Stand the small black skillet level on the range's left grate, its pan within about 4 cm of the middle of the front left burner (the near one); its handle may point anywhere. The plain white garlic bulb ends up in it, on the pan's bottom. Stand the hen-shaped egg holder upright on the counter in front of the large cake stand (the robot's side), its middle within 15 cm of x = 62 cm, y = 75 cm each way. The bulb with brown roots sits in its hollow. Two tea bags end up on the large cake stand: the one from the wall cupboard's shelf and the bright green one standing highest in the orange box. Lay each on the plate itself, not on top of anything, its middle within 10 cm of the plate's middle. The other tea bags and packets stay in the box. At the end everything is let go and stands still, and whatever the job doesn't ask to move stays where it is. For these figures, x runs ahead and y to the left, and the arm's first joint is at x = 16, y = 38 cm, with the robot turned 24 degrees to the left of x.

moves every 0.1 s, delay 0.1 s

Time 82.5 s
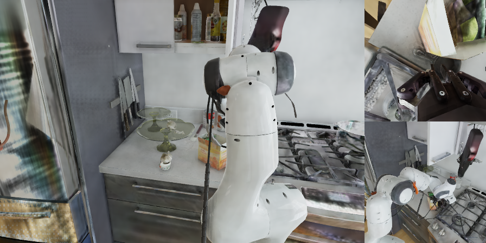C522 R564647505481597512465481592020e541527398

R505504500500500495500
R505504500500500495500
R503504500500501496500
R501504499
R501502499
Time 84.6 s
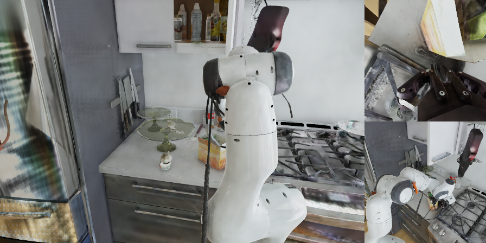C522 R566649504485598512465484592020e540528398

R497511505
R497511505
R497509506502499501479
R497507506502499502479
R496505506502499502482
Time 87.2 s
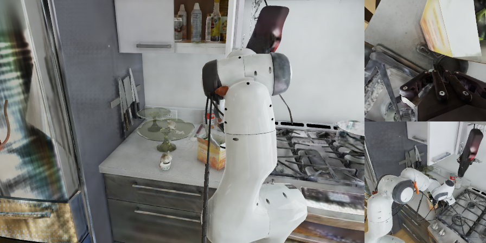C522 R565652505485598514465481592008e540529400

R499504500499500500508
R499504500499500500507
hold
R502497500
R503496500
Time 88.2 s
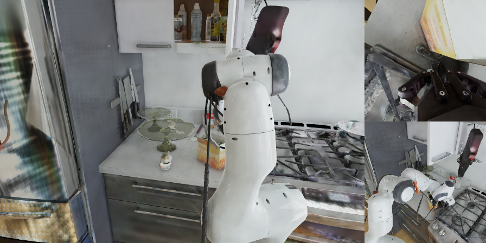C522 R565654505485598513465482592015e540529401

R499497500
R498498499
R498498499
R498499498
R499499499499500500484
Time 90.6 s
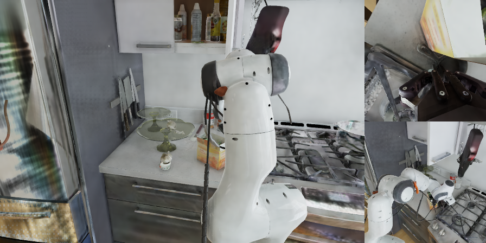C522 R565653506485598513464482592010e540529400

hold
R500495500501498502490
R501490500503496503490
R502485501504493504490
R502480502506491505490
R501475503507490507490
R499472505507490508490
R496475505506492508490
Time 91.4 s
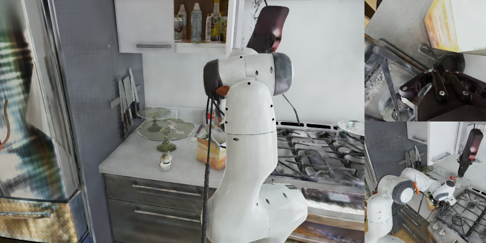C522 R567651505484598515459480589009e541528399

R495480506505495507491
R493484506504496506491
R493487506504497505491
R493488506503497505491
R494487506503498505491
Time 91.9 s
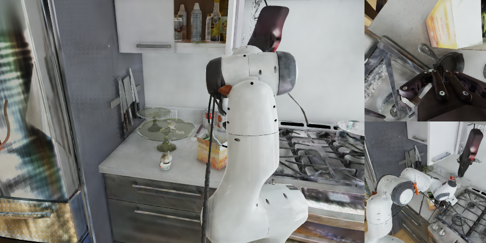C522 R567648505481597516456477587009e542527397

R496488505503498504491
R498490505502498503491
R500494504
R500498503
R500501503
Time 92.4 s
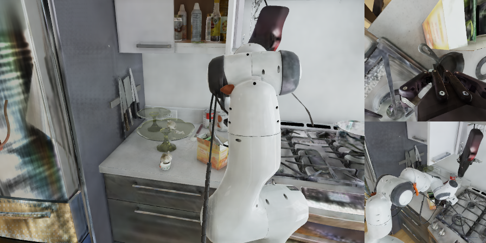C522 R566645506476595519455472585009e543526396

R500503502
R500503502
R501503502
R502503502
R502503502
R502503501
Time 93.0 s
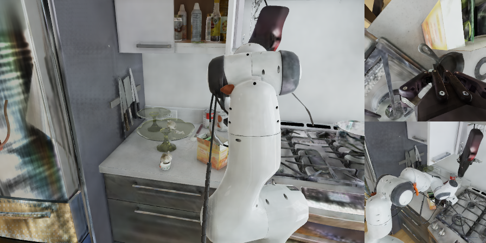C522 R565645506476595518455472585009e543526396

R502502501
hold
hold
hold
hold
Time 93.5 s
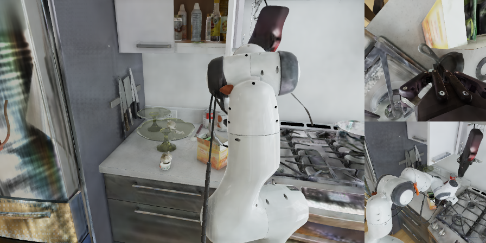C522 R566645506476595518455473585009e543527396

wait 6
R504485499503498499491
R509470499506494498491
R522470494506491498491
R534474487505488498491
R544483481503486498491
R537491482501489498491
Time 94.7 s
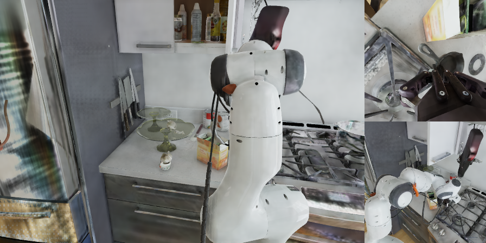C522 R572639506475594522450468581009e545525393

R537496483500489498491
R537498484500488498491
R541499485500486498491
R536500488500488498491
R540502488500489498491
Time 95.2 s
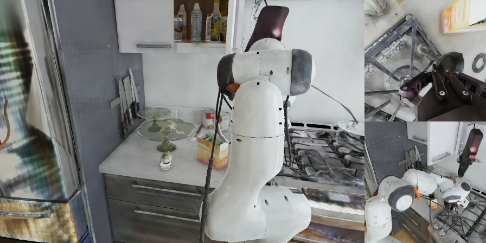C522 R586636500472594520442467574009e549525393

R541503489499488497491
R545504488499487498491
R538504491499489498491
R540504490499489498491
R542504490499488498491
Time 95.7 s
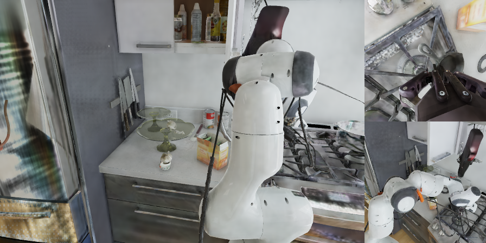C522 R600636495471594517434467567009e553527395

R546504489500487498491
R539504491499489498491
R532510493499491498491
R525517495499492498491
R516518498499494499491
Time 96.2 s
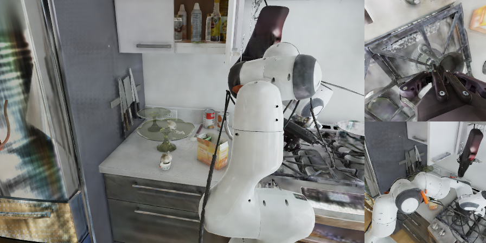C522 R614637491470594514427467560009e557530400

R510516500499495499491
R505512502500497499491
R503508503
R502504503501498500516
R502503503501498500516
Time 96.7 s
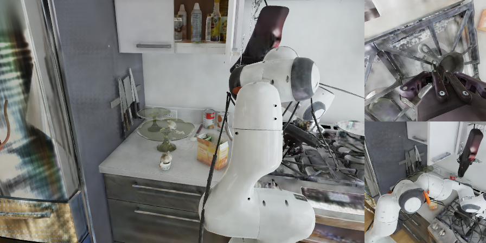C522 R617641490470595512425469558009e558532403

R502503503501498500515
R502504502501498500507
R501505500
R501506499
R501505500
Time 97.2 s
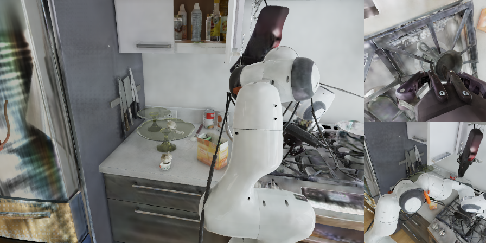C522 R617641490470594513424468557024e559532403

R501504500
R501502501
hold
hold
R504488500
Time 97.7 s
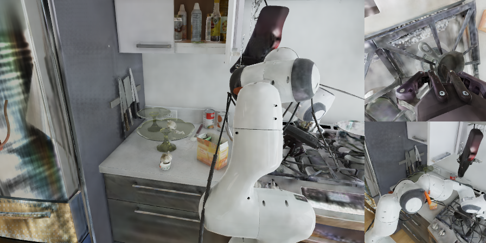C522 R617642490469594513424468556024e559532403

R507477498500500499500
R504463497499496495540
R500453495498493491540
R493447494497490487540
R487446494496489485540
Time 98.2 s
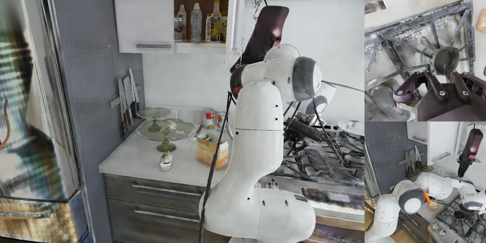C522 R620632493475596512418473551046e558531401

R487461492497493489534
R490477491497497493525
R496491488497500496516
R500500485496501497507
R500502486496501498500
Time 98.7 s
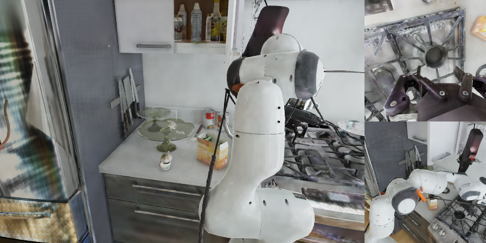C522 R616621494483598511413480545080e555527395

R499502487497501498500
R497500490
R496498493
R497497496
R498497498
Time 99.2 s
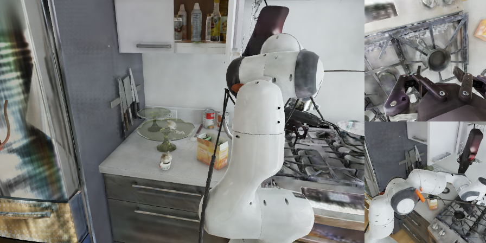C522 R616622491484599507413483546080e555526394

hold
hold
R502501502
R502502503
R502502503
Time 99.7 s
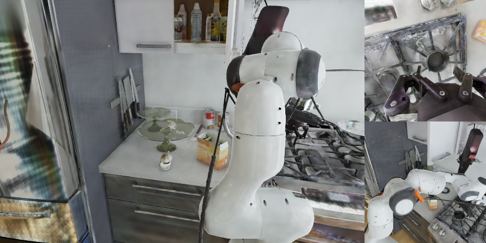C522 R616621490484598508413482546080e555526393

R502502503
R502502503
R501502502
R501502502
R501502502
R487499507504498499500
R473497513509496499500
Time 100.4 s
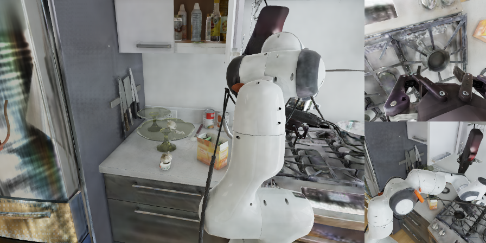C522 R616622491485598508413483546080e554525392

R459495517513494498500
R463493510511495500500
R459490507512494501500
R459489507514494501500
R455489510516494500500
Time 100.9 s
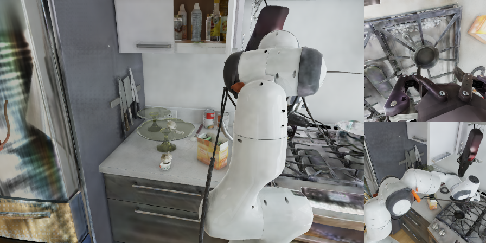C522 R605621498489597520409482538080e552523387

R462491506513495501500
R459492507512494501500
R458492509513494500500
R454491512514493500500
R463493508511494500500
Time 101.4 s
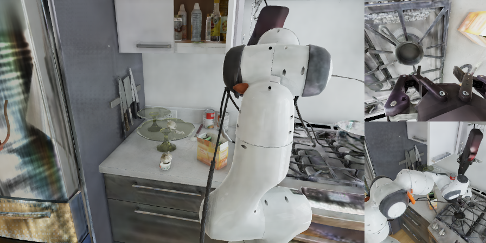C522 R592620503491594532407480530080e550520380

R463493508511494500500
R463493509511494499500
R458493512512493499500
R466494508509494500500
R465494509508494499500
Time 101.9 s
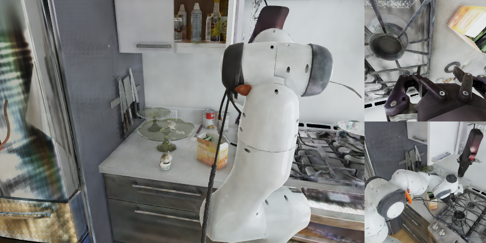C522 R576619510491589544404481520080e548519377

R464494510509494499500
R459493513510494498500
R467495508507495499500
R467495509506495498500
R466495510506495498500
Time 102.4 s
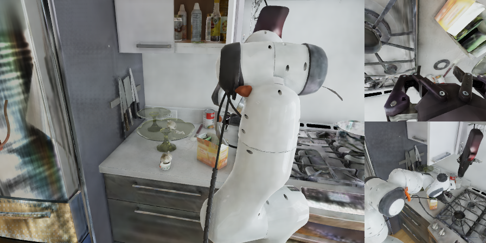C522 R564618515492586551402483513080e546519377

R462495514507494497500
R470497510505496498500
R469499512504496498500
R469500514503496497500
R464500517503496496500
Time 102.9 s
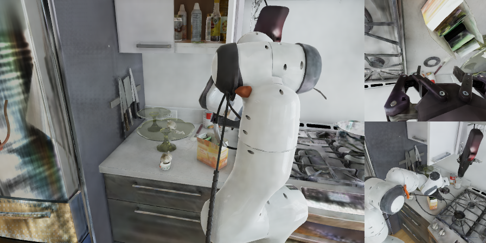C522 R551616519492582556401487505080e544519378

R472501514502497497500
R470500516501497497500
R469499519500496496500
R465497522500496495500
R473498520500497496500
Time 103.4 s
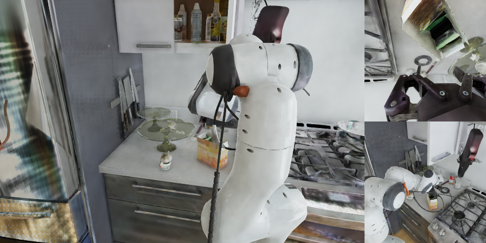C522 R535616523492581558400492497080e541520381

R471499520498497496500
R469499520497496496500
R464498521496496496500
R472499517496497497500
R471499516494496497500
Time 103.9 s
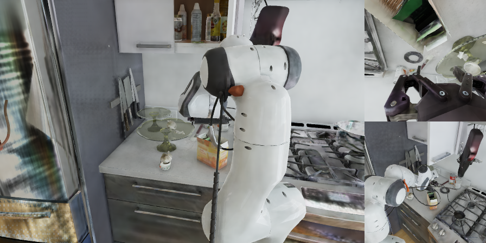C522 R523615528492582557400496492080e538522384

R469499516492496496500
R464497517491495495500
R472497515492497496500
R470497515491496496500
R468498514489496496500
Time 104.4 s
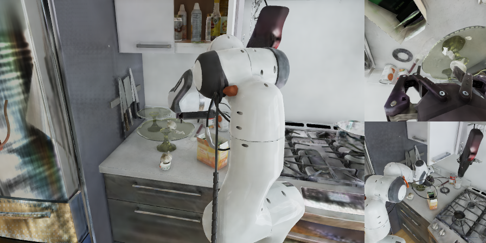C522 R509614531492585551401499485080e534524389

R466496514488495496500
R471496514490496497500
R475497513490497497500
R479498511490497497500
R482498509490498498500
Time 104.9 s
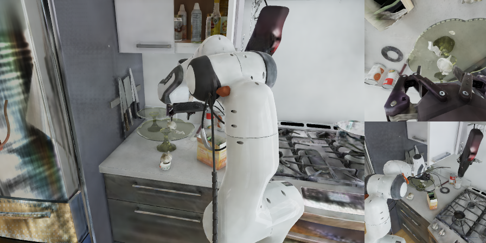C522 R496612534492591541402501478080e530527395

R483498508491498498500
R486498507492498499500
R488499506493498499500
R489499505493498499500
R490499505493498500500
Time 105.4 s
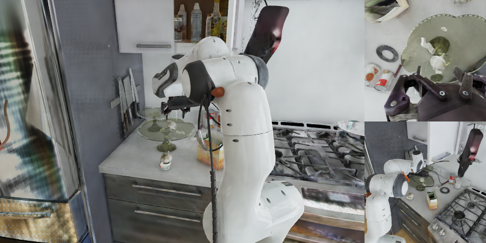C522 R491611535492593535403501475080e528530399

R490499504494498500500
R490499504494498500500
R493500503495499500500
R495500502495499501500
R498500501496499501500
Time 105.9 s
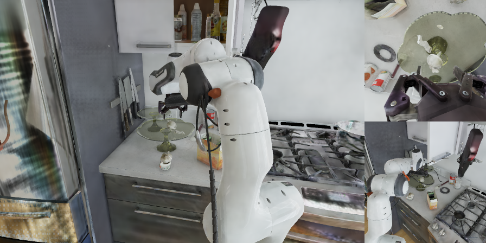C522 R488611536493595532403502474080e526532401

R499500501496499501500
R499500500496500501500
R499500500496500501500
R499500501497500501500
hold
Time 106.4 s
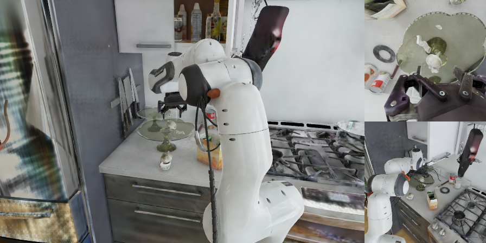C522 R488611536493595529403501474080e526532402

hold
hold
hold
hold
hold
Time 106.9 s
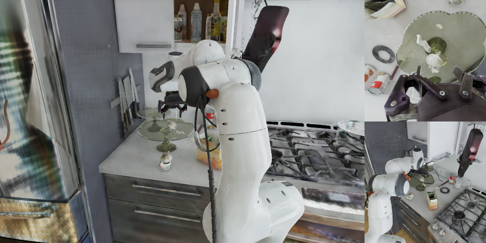C522 R488611537493596528403500474080e525533404

hold
R498504500500508501500
R497508502500516501495
R496519505500521500500
R495528509501522499500
R498533513502516498500
R500533516503510497500
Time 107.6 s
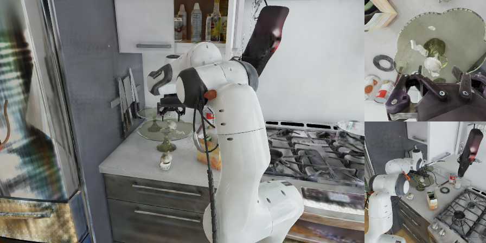C522 R486616536494596526401497490075e524535405

R503525516504506497500
R504517515504504497500
R504508512504503497500
R503503510504503497500
R503500508504503498460
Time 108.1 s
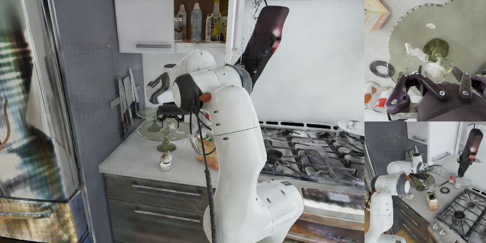C522 R486625539496597526400497495075e522538409

R503499508504503498460
R503499507504503498460
R503499507504502497460
R503500507504502497460
R503500506503502497460
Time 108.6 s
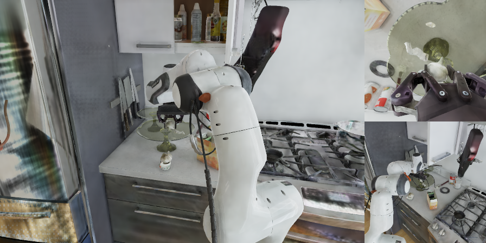C522 R486625540497596527400498496050e521539409

R502500505503502498460
R502500503502501498460
R501500502
hold
hold
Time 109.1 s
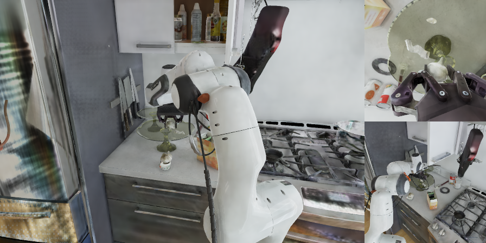C522 R486625541499596529400500497050e521539409

hold
R503488494
R504475488
R506463483
R507454476
R506464475
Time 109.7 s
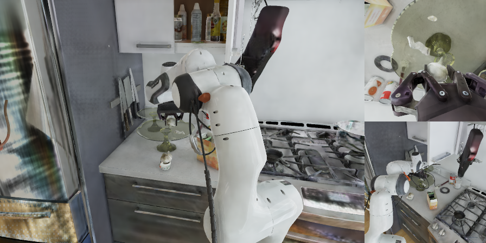C522 R487620541499595531400500497050e521538408

R505477477
R504492480497500500490
R504500483497500500490
R503502485497500500490
R503501486497500500490
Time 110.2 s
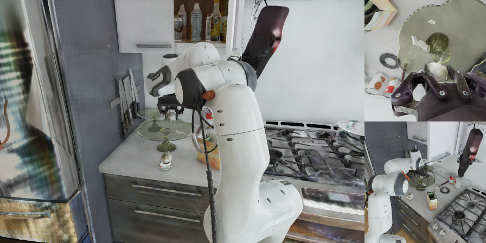C522 R488613539499595531400500497050e523534404

R502498488
R501496490
R501496493
R500498496
hold
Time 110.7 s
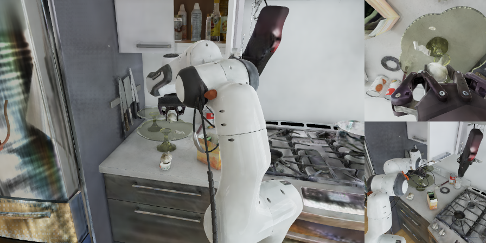C522 R488612535499596529400500497050e524533402

R499502501
R499502502
R499501503
R499501503
R498501503
R498501503
R499501503
R499501503
R499501503
R499501503
R500500503
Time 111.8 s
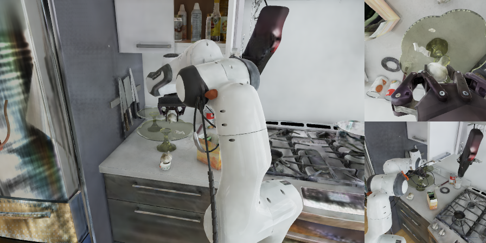C522 R488613534499596529400500497050e524533402

R500500504
R500499504
R500499503
R500499503
R500499502
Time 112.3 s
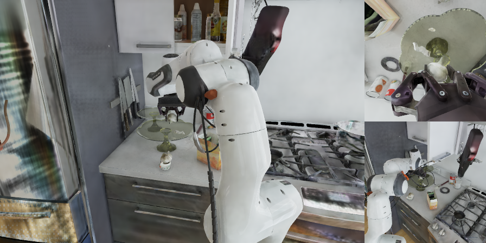C522 R488613535499596529400500497050e524533402

hold
hold
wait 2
R514498497505500499490
R529496494510500497490
R543495489514500495490
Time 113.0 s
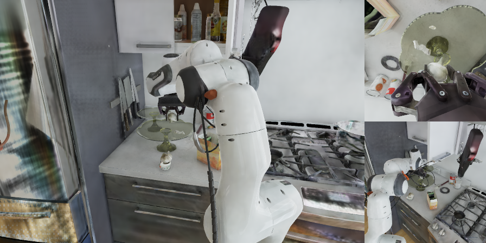C522 R489612537500595532400501497050e524533402

R538496483510500496490
R540495475510500497490
R542493473510500498490
R547494472512500497490
R538496473509500498490
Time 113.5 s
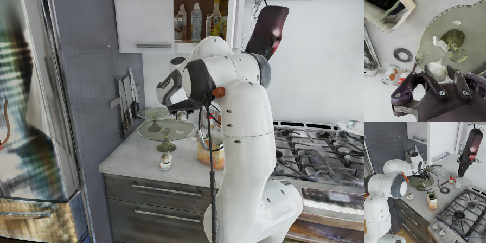C522 R503611537506589546400508498050e529528396

R538498471508500499490
R539499471508499499490
R544499472509499499490
R536500474507499500490
R537500473506499500490
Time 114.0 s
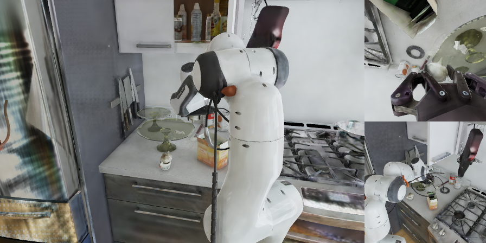C522 R518610533510583555401512500050e535523388

R538501472505499500490
R542501472506499500490
R533501475504500501490
R534502474503500501490
R535503473503499501490
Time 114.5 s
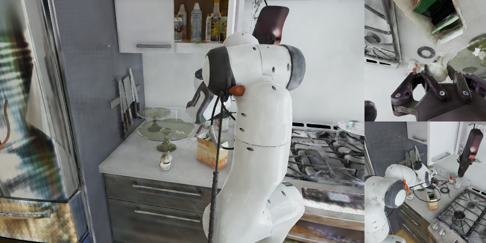C522 R533610529512579561401515501050e540521383

R540504472503499501490
R532504475502499501490
R534504474
R534505474500497501490
R539506472500497502490
